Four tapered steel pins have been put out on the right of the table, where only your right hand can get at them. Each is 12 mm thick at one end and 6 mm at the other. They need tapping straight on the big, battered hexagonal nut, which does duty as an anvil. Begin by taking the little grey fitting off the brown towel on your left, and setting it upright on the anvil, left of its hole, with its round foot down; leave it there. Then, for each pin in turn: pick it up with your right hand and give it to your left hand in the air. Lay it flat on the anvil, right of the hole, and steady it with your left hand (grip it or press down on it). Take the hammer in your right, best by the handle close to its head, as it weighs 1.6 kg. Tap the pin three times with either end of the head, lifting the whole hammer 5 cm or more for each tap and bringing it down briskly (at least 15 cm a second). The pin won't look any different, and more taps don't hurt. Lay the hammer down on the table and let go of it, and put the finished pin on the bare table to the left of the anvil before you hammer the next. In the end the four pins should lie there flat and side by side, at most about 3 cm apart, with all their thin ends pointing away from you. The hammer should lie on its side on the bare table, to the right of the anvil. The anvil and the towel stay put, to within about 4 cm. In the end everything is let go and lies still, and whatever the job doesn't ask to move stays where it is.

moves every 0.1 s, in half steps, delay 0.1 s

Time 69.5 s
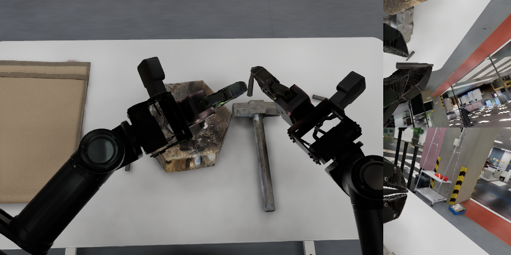C565 R544675365454533582546588490008e590656229 L537674352576534556546412490027e432651251

L498494504
L496496504
L496496504
L498496504
L498496504
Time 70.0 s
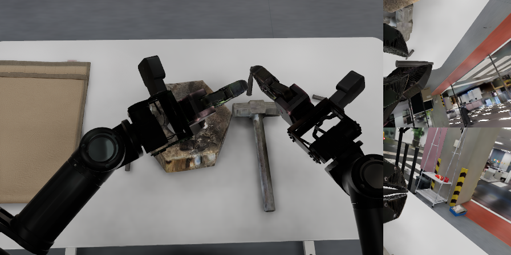C565 R543675365453533582546588490008e590656229 L537673352576533556546412490027e432651251

L498498502
hold
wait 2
L504506502502496500500
L512512501504492500500
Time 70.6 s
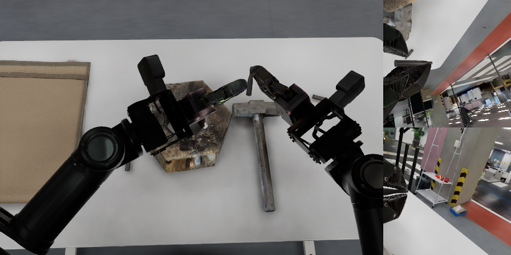C565 R543675365453533582546588490008e590656229 L536673353575533558547412490027e433651251

L523516492
L529516487
L517510494
L514510495e497494506
